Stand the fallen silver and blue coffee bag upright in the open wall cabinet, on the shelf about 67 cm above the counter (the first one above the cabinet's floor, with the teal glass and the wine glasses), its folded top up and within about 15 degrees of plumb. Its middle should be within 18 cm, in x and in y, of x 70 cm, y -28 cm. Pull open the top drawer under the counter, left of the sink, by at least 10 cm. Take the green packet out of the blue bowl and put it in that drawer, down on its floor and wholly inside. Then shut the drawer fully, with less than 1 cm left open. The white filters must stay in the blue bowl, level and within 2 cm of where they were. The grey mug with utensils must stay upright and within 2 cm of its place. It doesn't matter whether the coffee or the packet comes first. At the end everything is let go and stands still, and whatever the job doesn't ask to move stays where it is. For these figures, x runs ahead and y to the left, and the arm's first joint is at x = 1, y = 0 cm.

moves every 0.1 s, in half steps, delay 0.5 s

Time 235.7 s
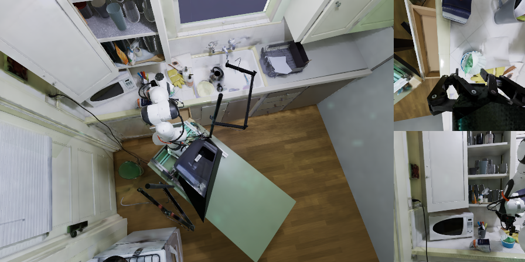C574 R439882455500598518477482596068e453750350

R514496521
R514494515
R513494512
R513494512
R513496510
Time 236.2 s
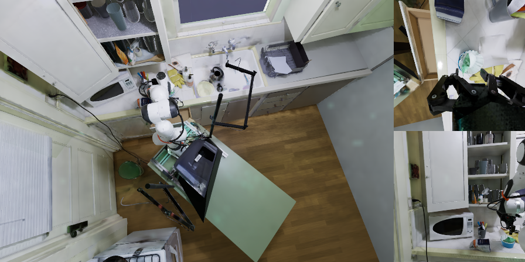C574 R440882458497598520481480596068e453750352

R508498506
R505500504
hold
hold
hold
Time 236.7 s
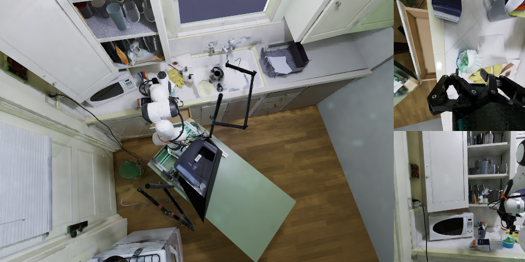C574 R441882460496598520481479596068e453750353

hold
R498528503
R497556508
R496576509500502500500
R495568506
R492562507498502499500
R490550507
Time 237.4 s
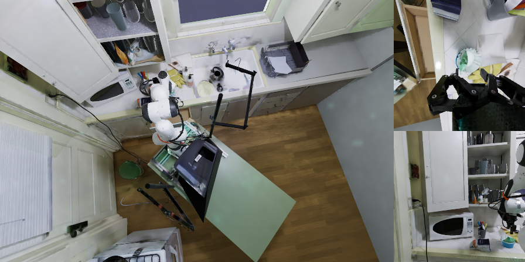C574 R442882461496598521481479596068e453751354

R488542509499502502500
R488536509
R490530507
R492526507
R494522505500502500500
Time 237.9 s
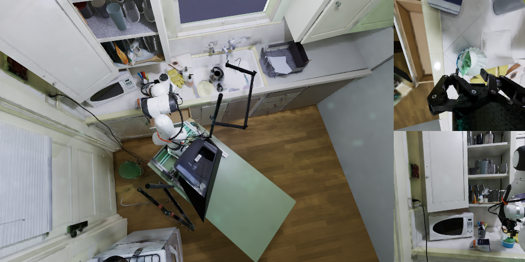C574 R442893462497598521482479596068e451754363

R492520504
R492518504
R492516504
R490512503
R492506501
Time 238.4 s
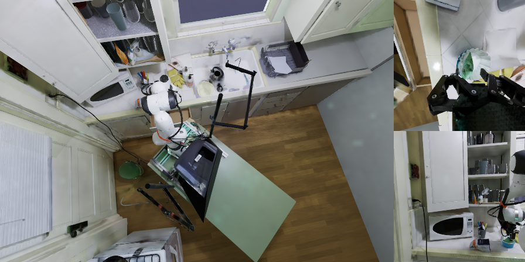C574 R442899463496598520483480596068e450756369

R490502500
R491500498
R491498498
R491498498
R493498500
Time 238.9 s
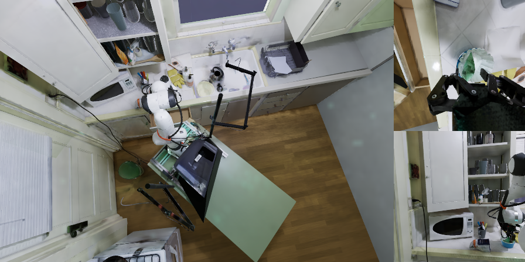C574 R442902464497598520483480596068e449758372

R496498499
hold
hold
hold
R498498499500502500460
R498498499500502500460
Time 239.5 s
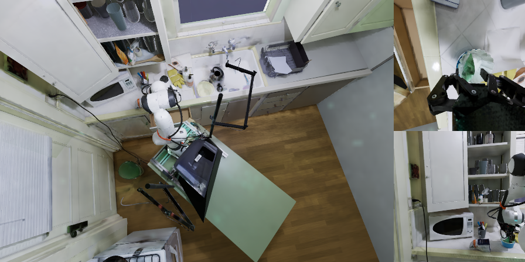C574 R441902464497598520483480596068e449758372

R498498499500500500460
R500498500500500500460
R501498498500500500460
R501498498500500500463
R501500496500500500468
R501500496500500500468
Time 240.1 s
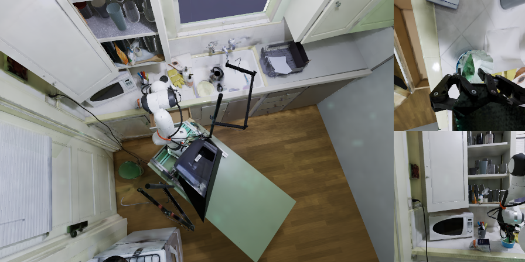C574 R441902464497598520484480597051e449758372

R501500496500500500468
R501500496
R501500496
R501500496
R501500496
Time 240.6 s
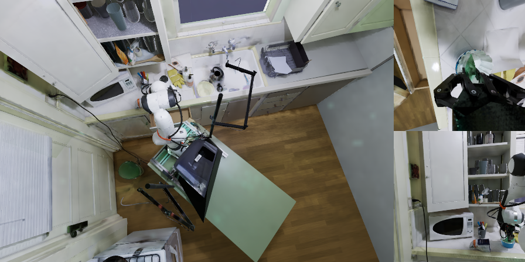C574 R441902464497598521484479596032e449758371

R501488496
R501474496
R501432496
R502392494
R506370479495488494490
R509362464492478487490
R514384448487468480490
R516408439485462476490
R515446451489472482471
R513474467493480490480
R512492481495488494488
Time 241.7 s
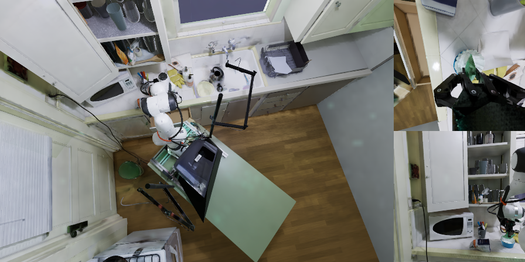C574 R440890464497598520481479596032e451754363

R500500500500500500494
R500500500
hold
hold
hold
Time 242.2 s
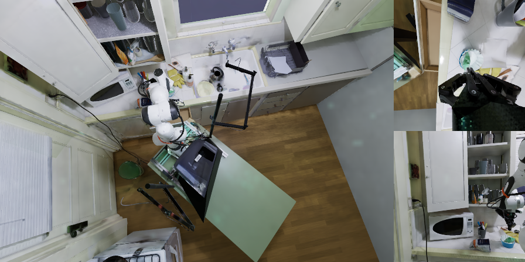C574 R441876457503599515466487593003e454749349

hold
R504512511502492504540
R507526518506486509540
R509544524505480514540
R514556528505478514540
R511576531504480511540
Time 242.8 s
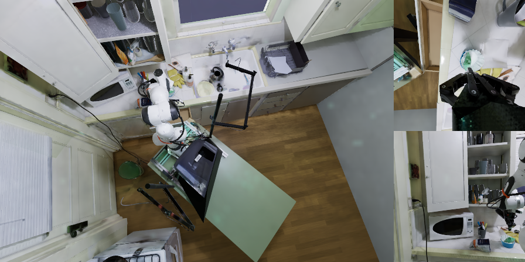C574 R441876456503599515466487593000e454749348

R507586533504482508539
R503584530502486504530
R499576527500488500521
R497564528501492498512
R493552530501492498500
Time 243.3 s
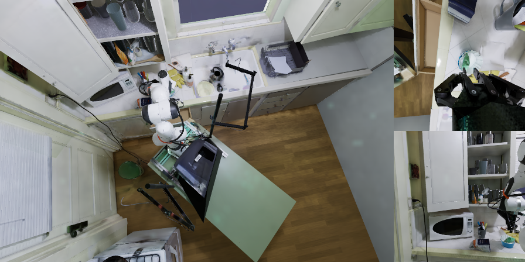C574 R441881459494598518462481590033e454750352

R491544528501494498500
R492538527500494500500
R492534527
R493530525
R496530525
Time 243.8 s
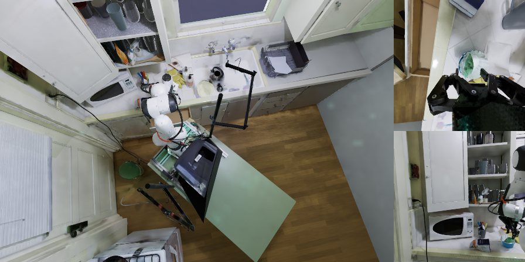C574 R442893460491598519458479588068e451753363

R497530523
R497526523
R499522522
R500516520
R501512518
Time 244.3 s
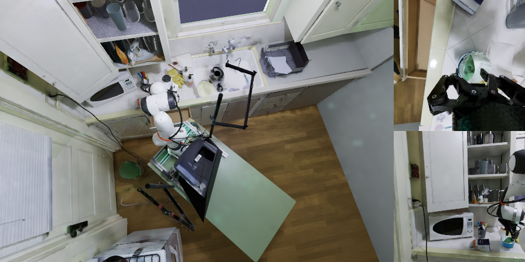C574 R441898462491598519458479588068e449756368

R501510518
R501508518
R501508516
R502508511
R499506504
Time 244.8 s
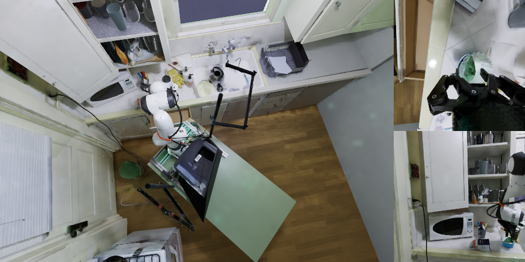C574 R441901462491598519458479588068e448757370

hold
hold
R500496497
R500496497
R500496497
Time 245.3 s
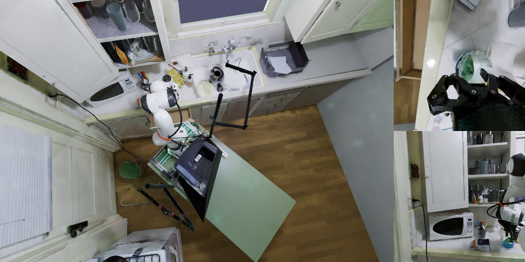C574 R441902465490598519456479587068e448758372

R500496497
R500496497
R500496497
R500496497
R500496497
R500496497
R500496497
R500498497
R501498496
R501500496
R501500496
R501500496
R501500496500500500460
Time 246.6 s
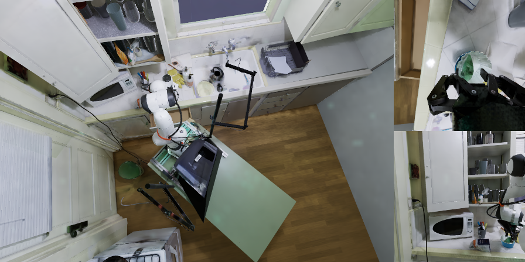C574 R441902465490598519456479587068e448758373

R501500496500500500460
R501500496500500500460
R500500497500500500460
R500500500500500500460
R500500500500500500463
R500502500500500500468
R500502500500500500468
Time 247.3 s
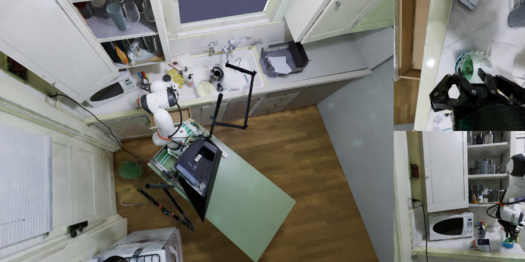C574 R441902465490598519456479587051e448758373

R500502500500500500468
hold
hold
hold
hold
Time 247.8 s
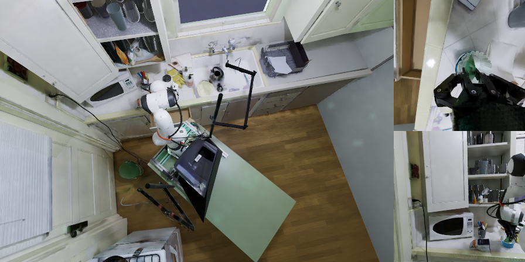C574 R441902465490598519456479587032e448758372

R500488500
R500476500
R500438500
R500402497
R502376484496492495490
R505362471494486488490
R509380452492476481490
R513402440491472476490
R511442448493480482490
R510470467496490489490
R508490483498498493490
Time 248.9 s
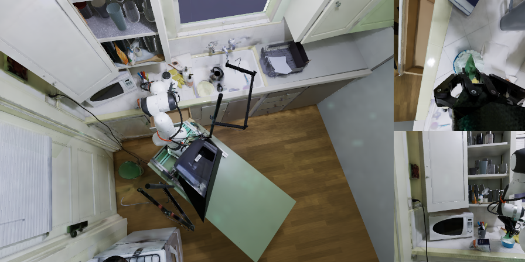C574 R441893465490598519454479586032e450755366

R509498494498500493490
R508500499
R507498500
R506498502
R503496502
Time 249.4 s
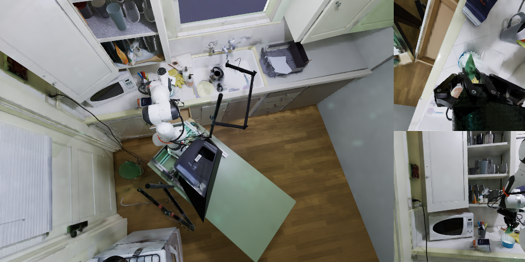C574 R441876458497599514440487579032e454750349

R502496504
R499496504
R499496504
R499496504
R499498504
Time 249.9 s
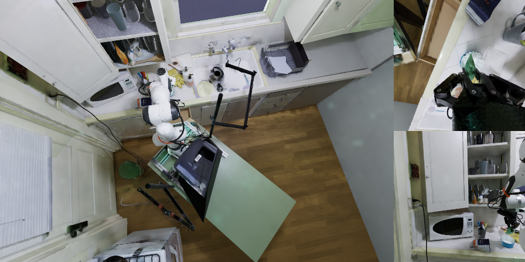C574 R442876457499599513439489579032e455749349

hold
hold
hold
hold
R507512478496486492490
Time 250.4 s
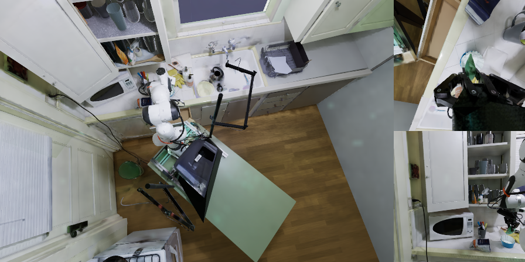C574 R442876457500599513439490579032e455749349

R514522455493474482490
R517530438491464476490
R518536423489458474490
R517536415489456474490
R516532412489454474490
R516530412489452474490
R516530412489452474490
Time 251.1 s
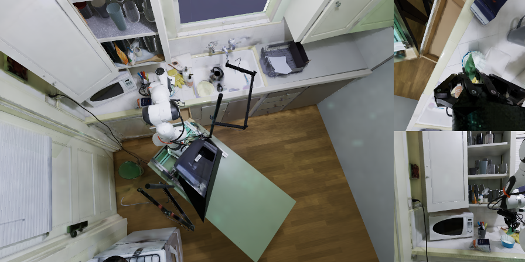C574 R444877455505599511434495575032e455749349

R518530410488452476490
R519530412487452475490
R519530412487452475490
R520530414488452473490
R518532416488452473490
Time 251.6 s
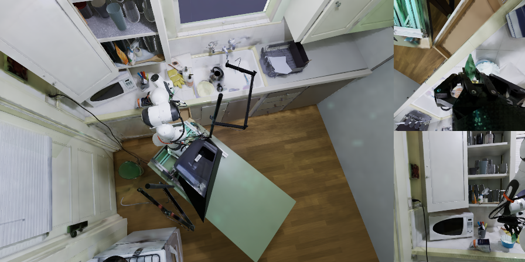C574 R447884443521597507418514555032e455749346

R519536419488452473490
R517546425488454473490
R515556434487456475490
R510574447487458475490
R506592459487458475490
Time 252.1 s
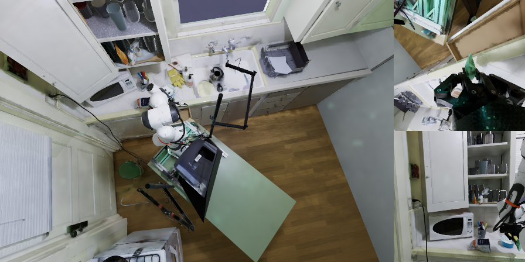C574 R451890429537592507410534528031e454749343

R500582470488470483490
R497592478486474485490
R493598490486474485490
R490602497486474485490
R488612496487478488490
